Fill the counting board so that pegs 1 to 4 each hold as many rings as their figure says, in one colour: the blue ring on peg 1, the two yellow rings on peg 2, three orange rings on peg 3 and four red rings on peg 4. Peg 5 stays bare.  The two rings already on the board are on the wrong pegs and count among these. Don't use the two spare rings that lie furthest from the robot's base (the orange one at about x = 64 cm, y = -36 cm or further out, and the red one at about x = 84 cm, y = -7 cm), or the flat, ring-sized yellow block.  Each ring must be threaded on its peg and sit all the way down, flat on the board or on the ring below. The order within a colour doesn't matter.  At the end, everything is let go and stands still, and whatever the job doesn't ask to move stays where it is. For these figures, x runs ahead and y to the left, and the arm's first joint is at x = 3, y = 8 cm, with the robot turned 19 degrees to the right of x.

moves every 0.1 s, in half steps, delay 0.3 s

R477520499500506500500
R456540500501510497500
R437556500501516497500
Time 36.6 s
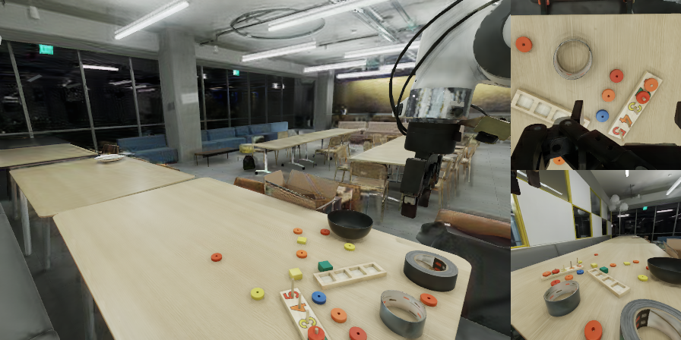C514 R570555355493600496428492431084e666490279

R426570499501518497494
R422576499499520498494
R424576500499520498500
R426576499499522498500
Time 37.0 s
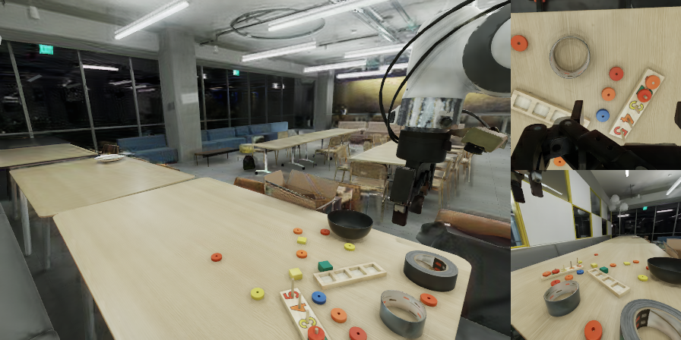C514 R566560355494600497426494433083e663488280

R428576499500522500500
R430576500500522500500
R430578500500522500500
R433580501499522498500
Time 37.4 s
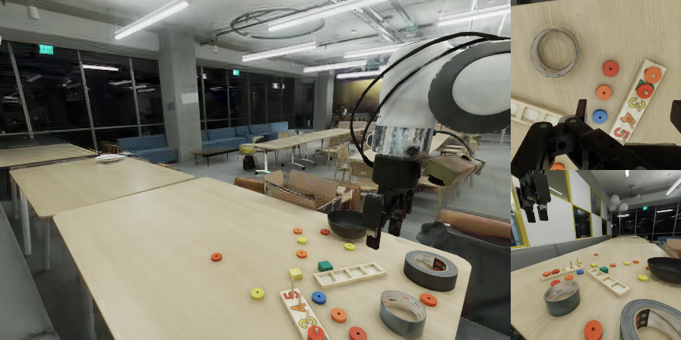C514 R557569355496600498421496439078e655483285

R434580503499522498500
R435582502497522499500
R434582505497524499500
R434580505498524501500
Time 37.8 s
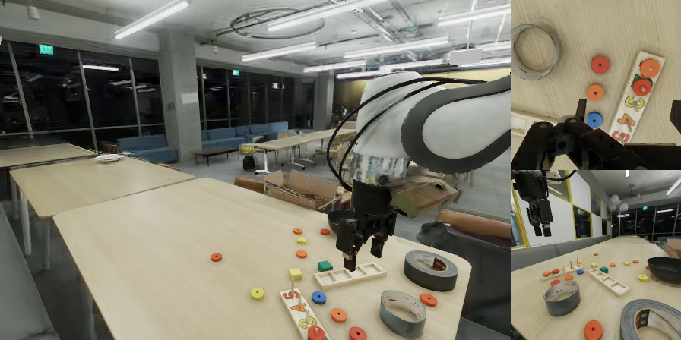C514 R547582354497600500415497447078e645478292

R433582507497522499500
R433582507499522498500
R435582509499522498500
R441586511501520497500
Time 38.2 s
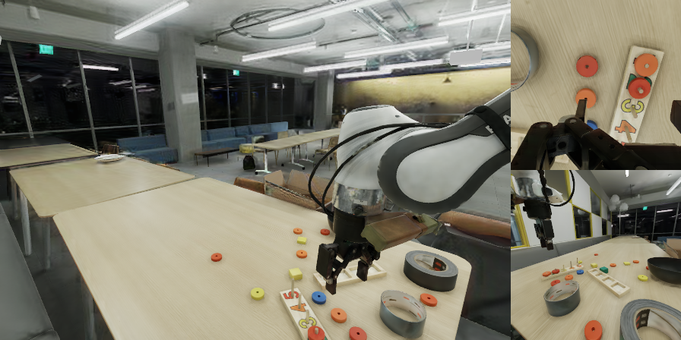C514 R541593354498600500411498455078e635475299

R449584511499520498500
R455576511499518498500
R459564509499516498500
R465542509500510500500
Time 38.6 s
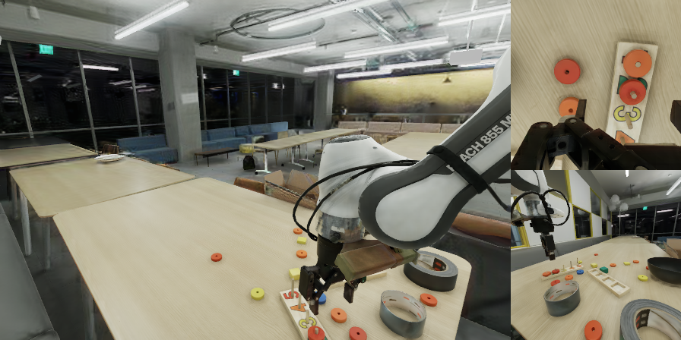C514 R533607354499600500406499465078e621474309

R473534509500508500500
R480528509
R484526509
R486524509
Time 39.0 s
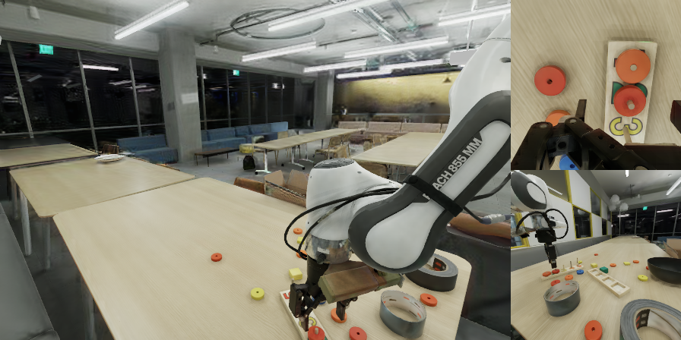C514 R530616354501600499405500470078e613475318

R486522509
R487520511
R487520511
R487518511
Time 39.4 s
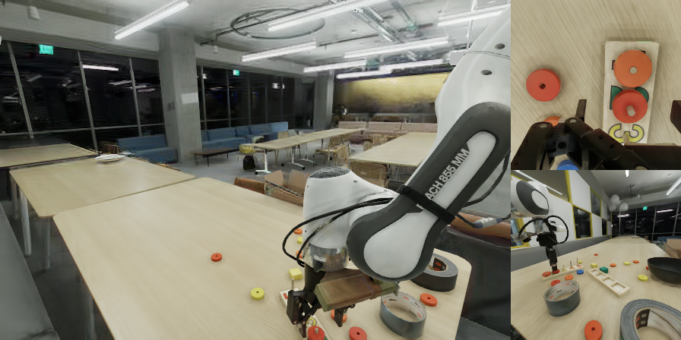C514 R529620354501600499404501471078e610477322

R489512510
R489506510
R489502510
R489500512
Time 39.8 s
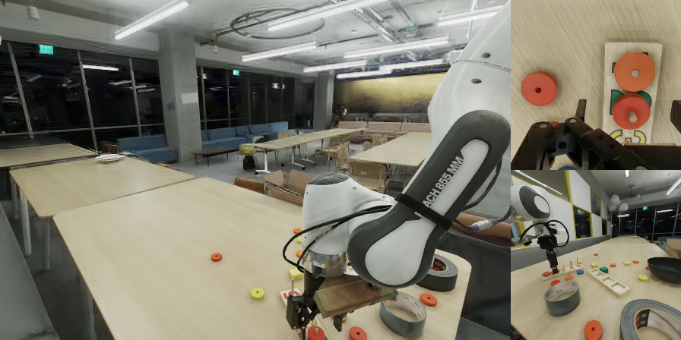C514 R529623353501600499404501471078e608477324

R489500512
R490500509
R494500506
R496502501
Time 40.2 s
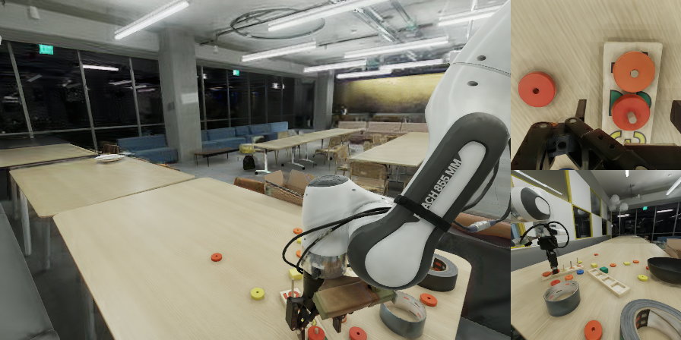C514 R529624354501600499404501472078e607478325

hold
hold
hold
hold
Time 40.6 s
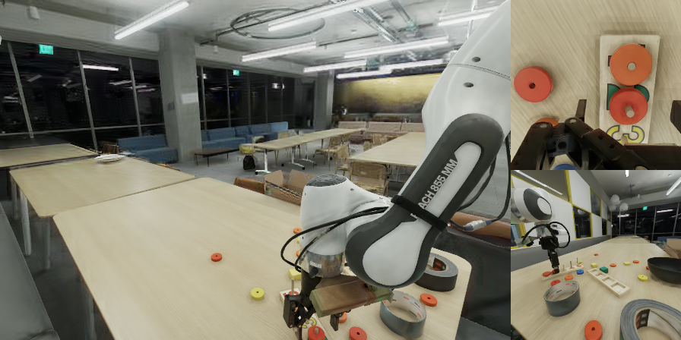C514 R528624355500600499404500473078e607478326

hold
R500498500501498502460
R500498500501498502460
R502498499500498500460
R504498499500500500460
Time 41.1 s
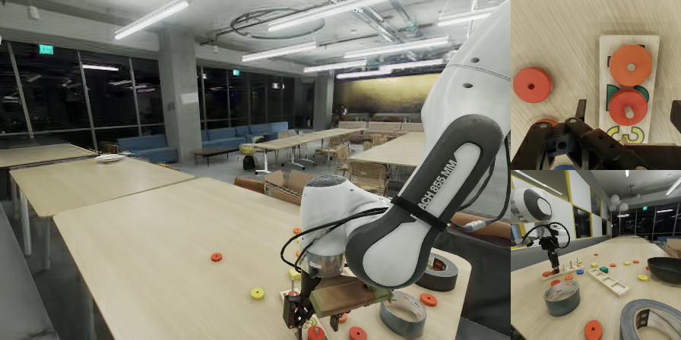C514 R527624355500600499404500473076e607478326

R504500501500500500460
R504500501500500500460
R504500501500500500463
R504500499500500500465
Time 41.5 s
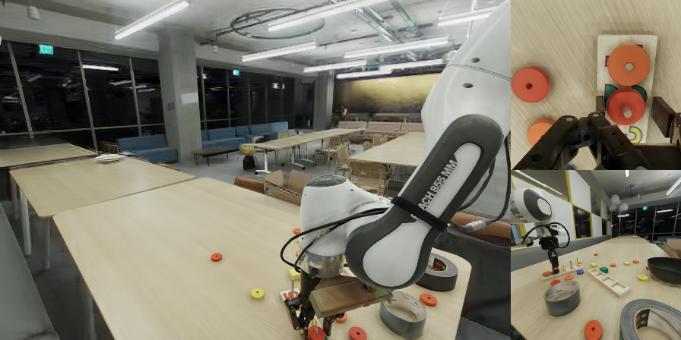C514 R527624355500600500404500472042e607478326

R504500499500500500465
R504500499500500500465
R504500499
R504500499
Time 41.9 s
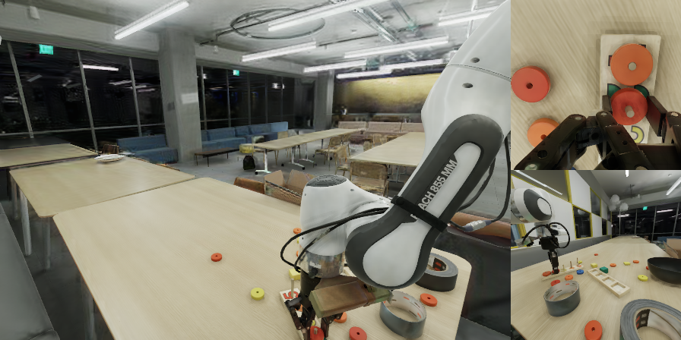C514 R527624355500600500404500472035e607478326

R504500499
R504500499
R508488497
R509476497
R508460497
R506446498
R505432496
R507422496
R497428522
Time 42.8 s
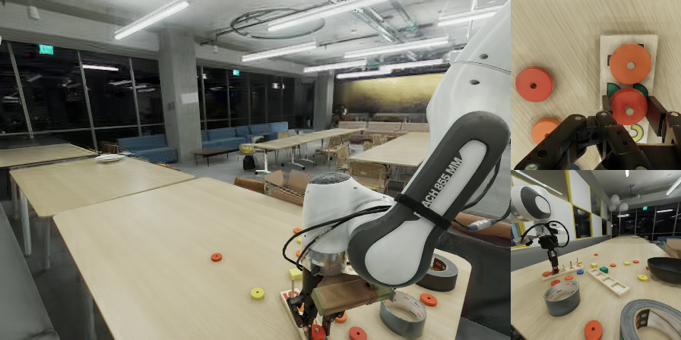C514 R528622355499600500404499473035e608477324

R487438549
R478450568
R473468578494498496490
R470482575494496496490
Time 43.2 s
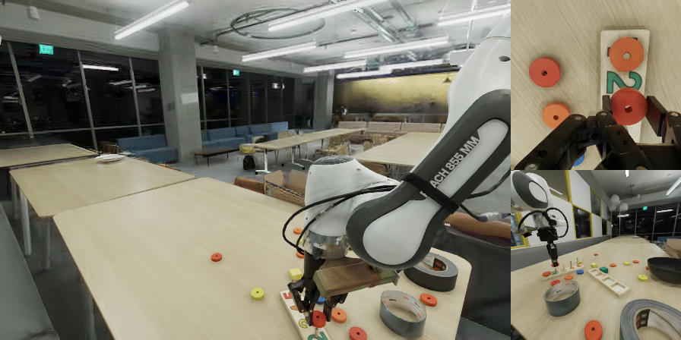C514 R528613357498600501404499473035e613475318

R469494565494496496490
R472502556494496494490
R475504546496496493490
R477504539496496493490
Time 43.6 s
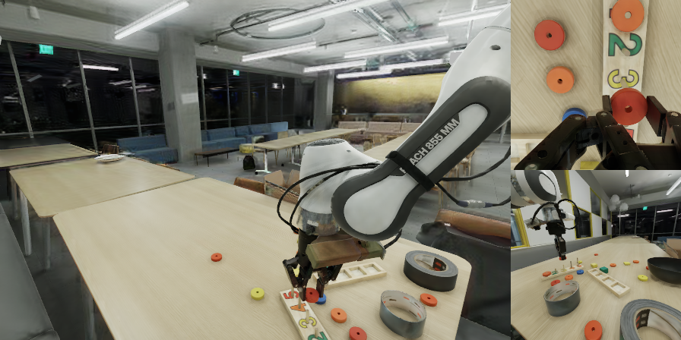C514 R526608366498600502404498474035e614475319

R482502529496496495490
R485506520496496495490
R490510514496496495490
R491514511496496495490
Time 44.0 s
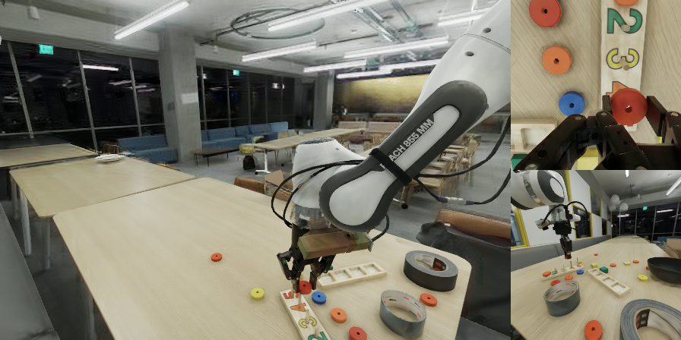C514 R524608373498600501404498474035e611476324

R491518511498496494490
R489520512499496496490
R487514513
R485510513
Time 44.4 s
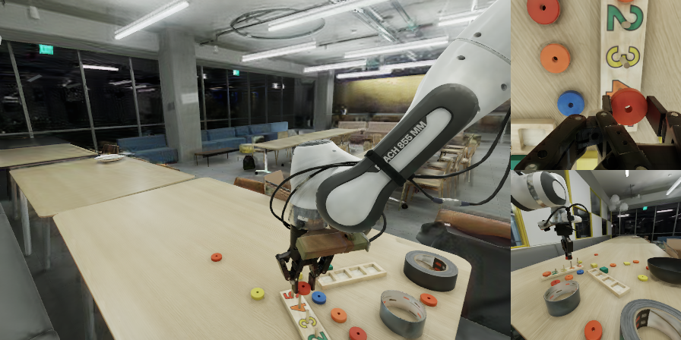C514 R524610373498600501404499473035e610477325

R484504514
R484502514
R484502514
R484502514
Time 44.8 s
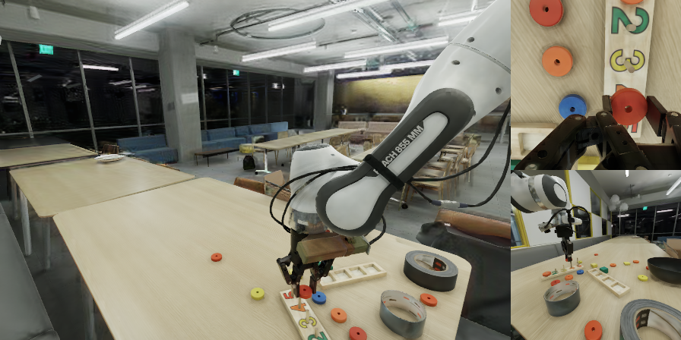C514 R524612373500600500404500472035e609477327

R485502511
R487502506
R492502501
R497500497
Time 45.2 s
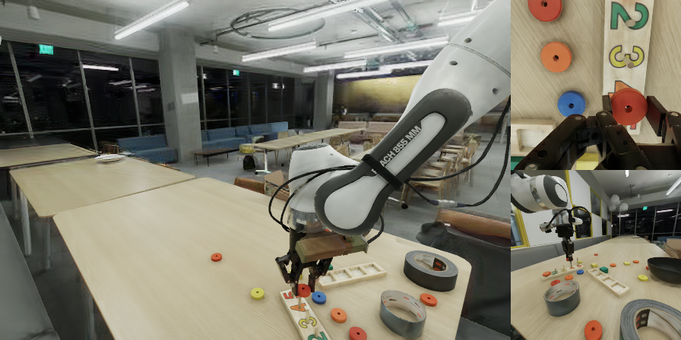C514 R523612374499600500404500472035e609478327

R501498496
R503498497
R504496499
R506496498
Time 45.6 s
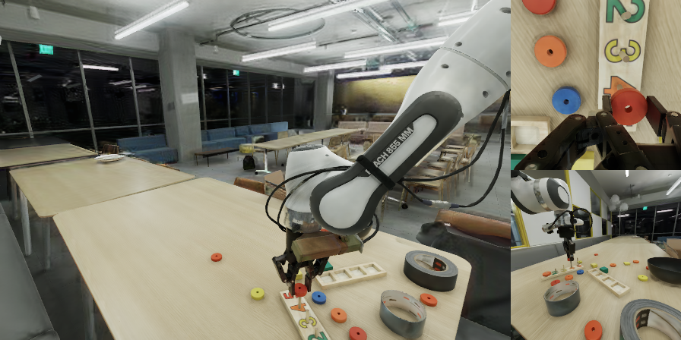C514 R522612375499600500404499472035e607478329

R506496498
R506496498
R506496498
R504496499
R504496499
R504498499
R504498499
R504498499
hold
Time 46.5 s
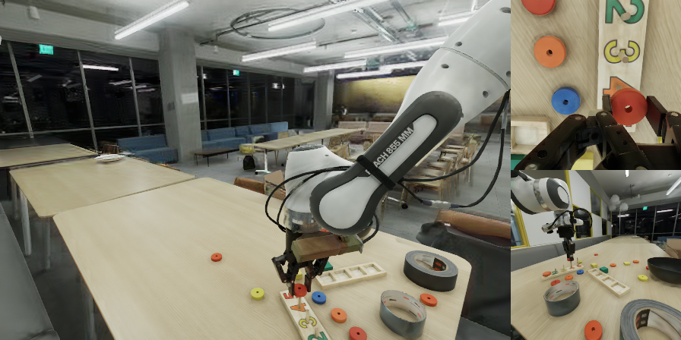C514 R522612375499600500404499471035e607478329

hold
hold
hold
hold
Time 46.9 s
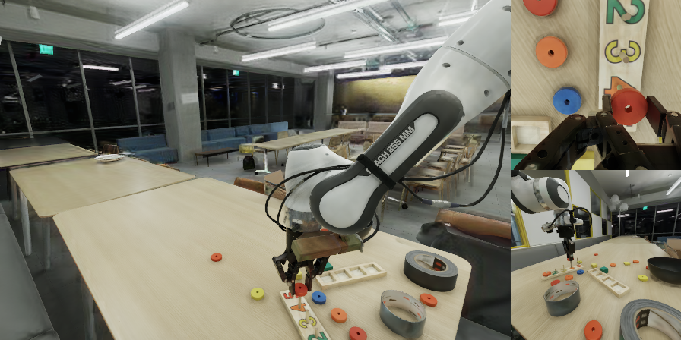C514 R522612375500600500404500472035e608478329

R502506499
R504512499
R502510499
R500510500
R498508501
R496506501
R496506501
R496506501
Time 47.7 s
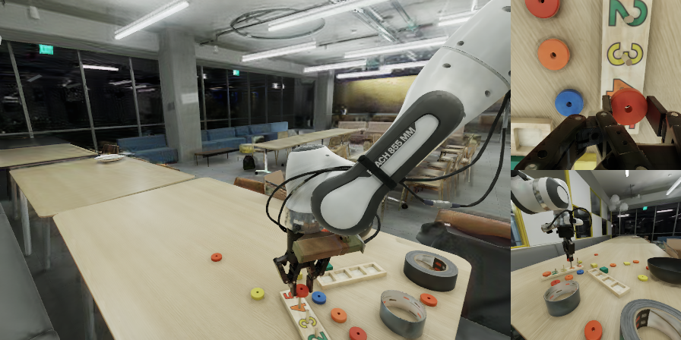C514 R523613375501600500404500472035e608478329

R496506501
R496506501
R494506502
R494504502
R494504502
R495502504
R497502503
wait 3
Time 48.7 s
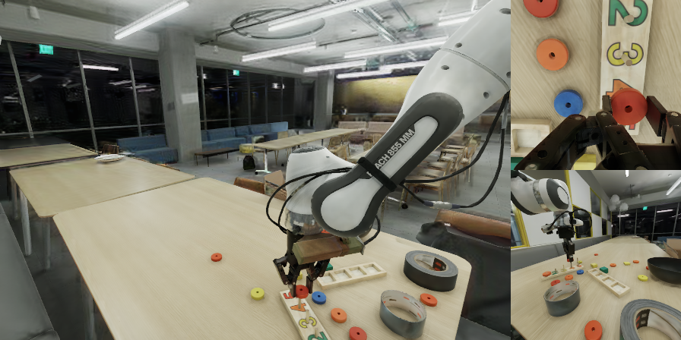C514 R523613375500600500404500472035e607478329

hold
R498500501
R496504501
R496506501
R496508501
R498510501
R498510501
R498514501
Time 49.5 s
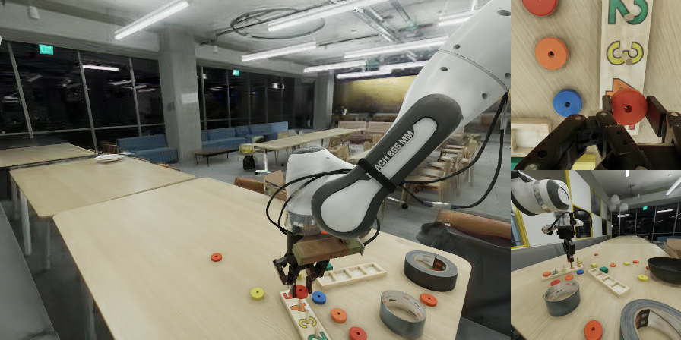C514 R522614375500600500404500472035e607479330

R499516498
R499514498
R501514496
R501516496
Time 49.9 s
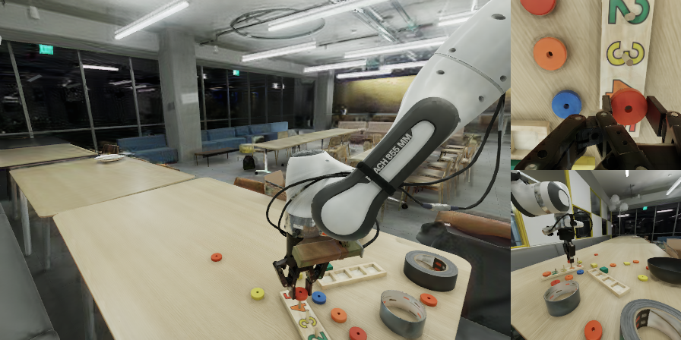C514 R522615375500600500404500471035e606479330

R503516495
R503518497
R503520497
R504520499
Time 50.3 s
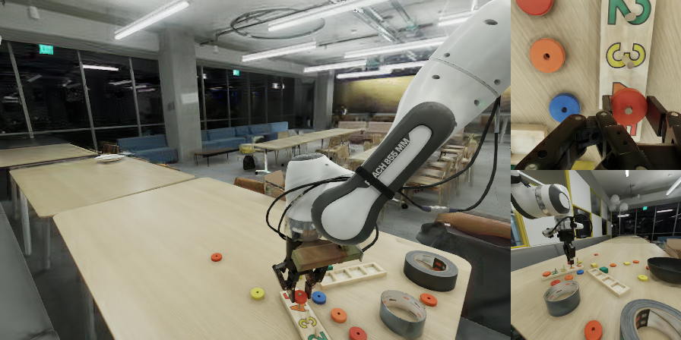C514 R522617375500600500404500471035e605480332

R503520497
R501520497
R501518497
R502520499
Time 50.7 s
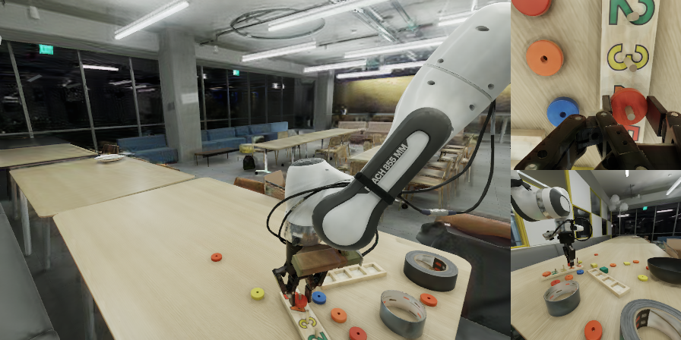C514 R522620375500600500404500471035e604480333

R502520499
R502518499
R502520499
R502520499
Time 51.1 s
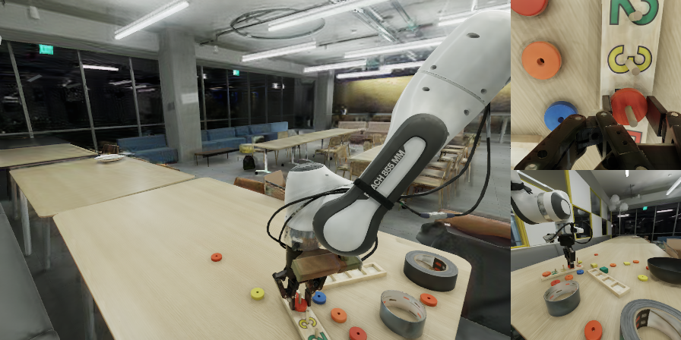C514 R522622374500600500404500471035e603481335

R500500500
hold
hold
hold
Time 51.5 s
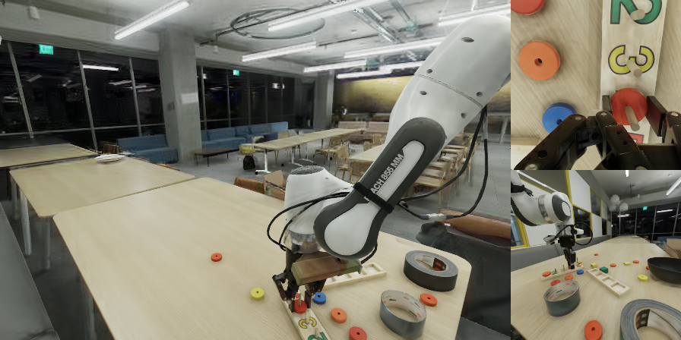C514 R522624375500600501404500471035e602482335

R500500500500500500517
R500500500500500500517
R500500500500500500517
R500500500500500500510
hold
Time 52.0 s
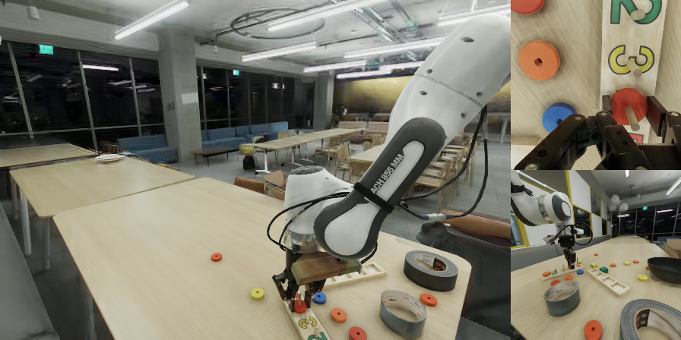C514 R522624375500600501404500471039e602482335

hold
hold
hold
hold
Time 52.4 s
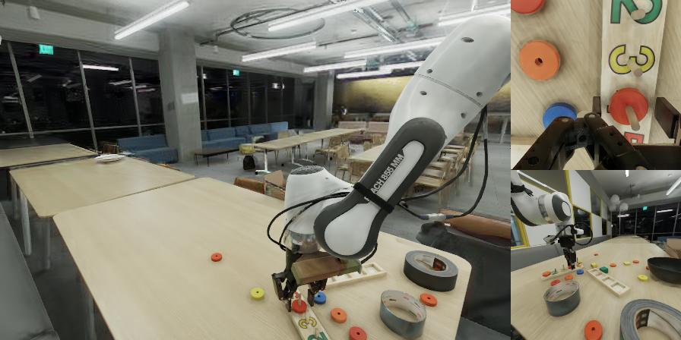C514 R522624375500600501404500471053e602482336

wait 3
R500456500
R500414500
R526410483
R556418465
R569442454
R589468445499496496526
R600484439499496496526
R593492444497496497523
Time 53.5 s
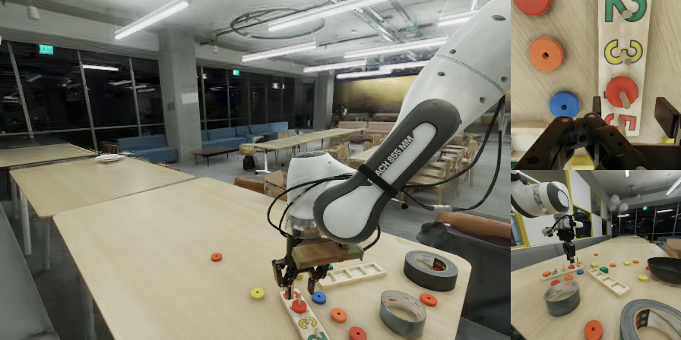C514 R522616375498600501404498473053e606479330

R594498446499494498514
R592502446500494500505
R582504454
R575516458
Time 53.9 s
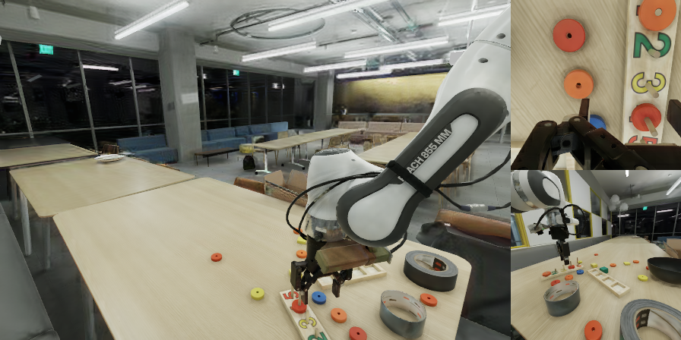C514 R534613367500600500404500473076e614475320

R566524463
R559528470
R549526475
R533524485
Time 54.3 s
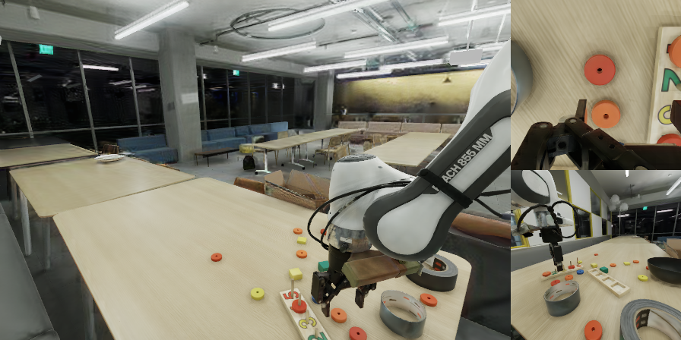C514 R544616361501600499404501473078e619474314

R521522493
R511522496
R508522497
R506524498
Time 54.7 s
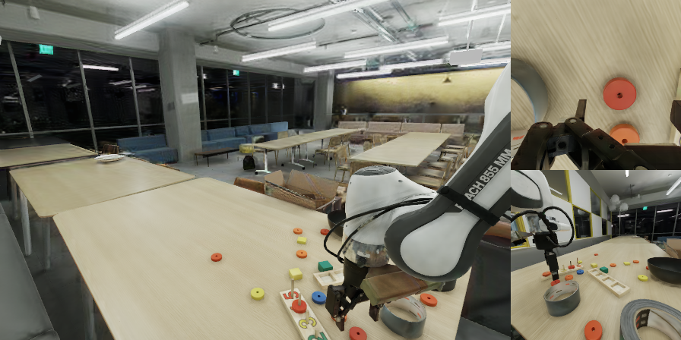C514 R550621357501600500404501473078e620474312

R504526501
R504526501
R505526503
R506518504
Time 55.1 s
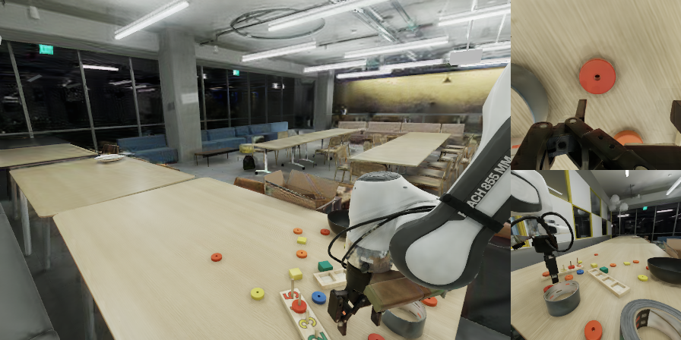C514 R551623357500600500404500473078e619474314

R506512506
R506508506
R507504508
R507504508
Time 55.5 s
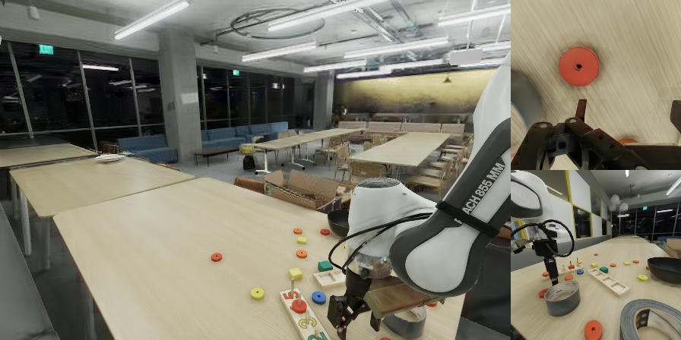C514 R551626356499600499404499472078e617475316

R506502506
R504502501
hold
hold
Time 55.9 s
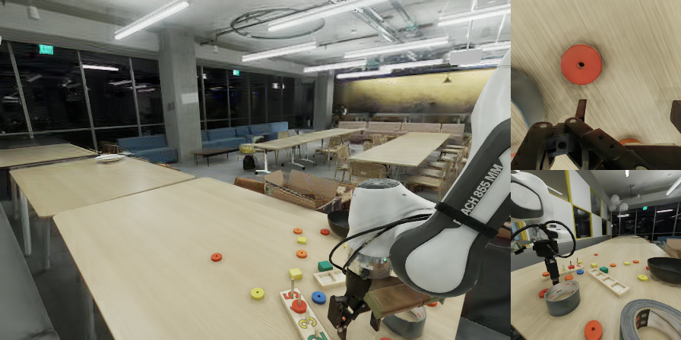C514 R551626357499600500404499472078e617475317

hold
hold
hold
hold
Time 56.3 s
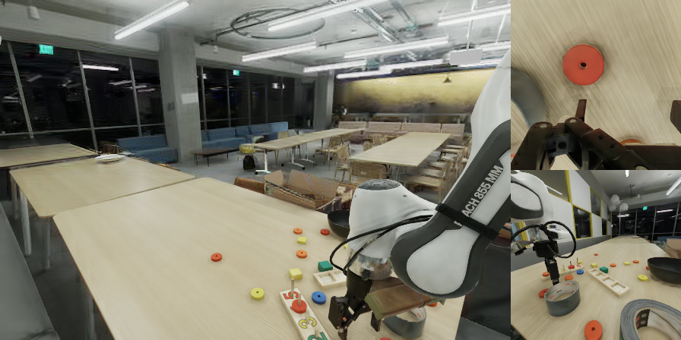C514 R551627357500600500404500471078e617475317

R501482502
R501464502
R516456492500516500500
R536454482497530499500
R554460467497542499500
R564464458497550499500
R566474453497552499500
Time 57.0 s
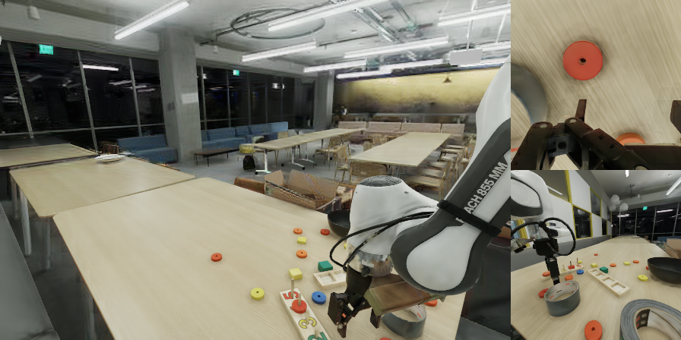C514 R552624357499600501403499474078e619474314

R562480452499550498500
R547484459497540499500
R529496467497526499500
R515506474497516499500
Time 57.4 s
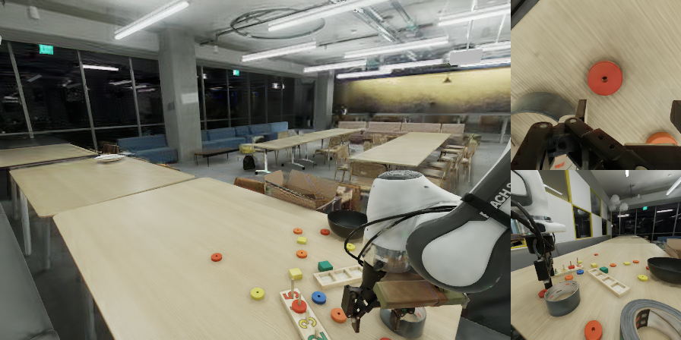C514 R560622355499600501400499496078e626474306

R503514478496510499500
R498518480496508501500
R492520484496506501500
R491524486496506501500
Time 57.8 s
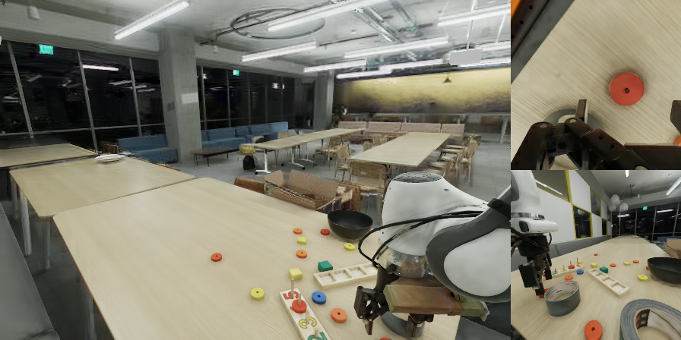C514 R565622352500600502400500507078e630474300

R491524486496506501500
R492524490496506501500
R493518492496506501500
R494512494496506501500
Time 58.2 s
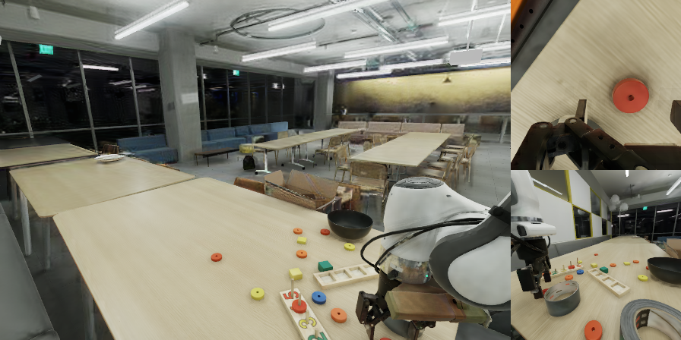C514 R565624351500600502400500508078e628474302

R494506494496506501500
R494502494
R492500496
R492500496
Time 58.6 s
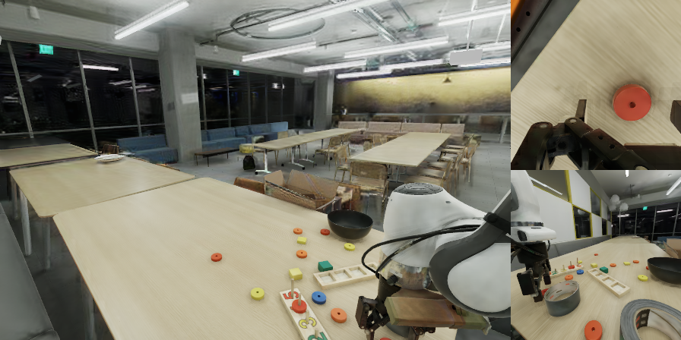C514 R565627351500600501400500508078e625474305

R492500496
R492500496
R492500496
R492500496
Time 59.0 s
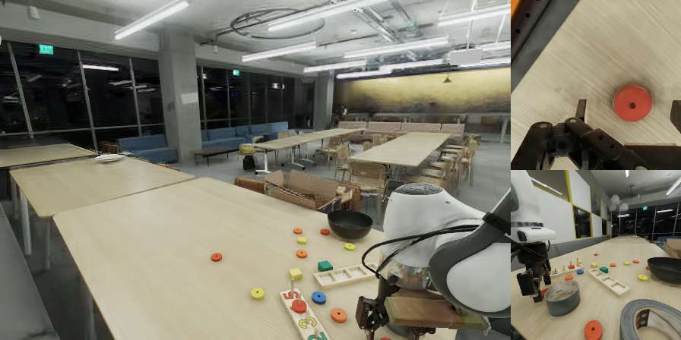C514 R565627350500600501400500509078e625474305

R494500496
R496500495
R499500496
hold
